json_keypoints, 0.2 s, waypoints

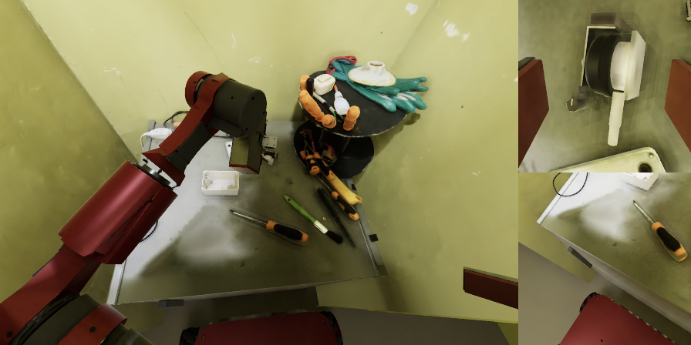R 299 -75 334, 46 58 -67, 55 -78 -30, 92. L 678 14 58, 27 -44 -86, -91 18 -38, 51. Camera 336 103 508, 52 -13 -85, -10 -99 9
{"right": {"points": [243.4, -143.8, 415.1, 268.6, -30.8, 350.9, 329.7, -118.3, 317.9]}, "left": {"points": [646.3, 66.8, 160.5, 646.0, 20.4, 44.3, 710.8, 7.7, 71.0]}}

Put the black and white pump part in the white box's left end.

{"right": {"points": [244.0, -143.4, 415.7, 269.0, -30.8, 350.8, 329.2, -118.7, 317.5]}, "left": {"points": [648.1, 63.6, 158.1, 647.6, 18.7, 41.4, 711.4, 5.4, 67.4]}}
